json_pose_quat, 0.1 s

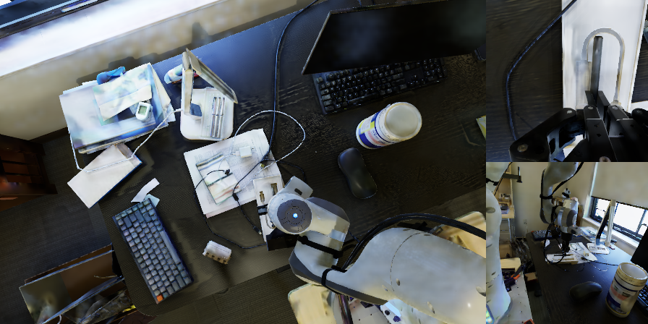R 407 257 53, 0 0 -100, 22 98 0, 9. Camera 498 333 1048, 8 -3 -100, -39 -92 0
{"arm": {"position": [0.407, 0.257, 0.053], "rotation": [0.002, 0.111, 0.994, -0.001], "gripper": 0.009}}

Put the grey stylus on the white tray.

{"arm": {"position": [0.412, 0.259, 0.039], "rotation": [0.002, 0.113, 0.994, -0.001], "gripper": 0.000}}
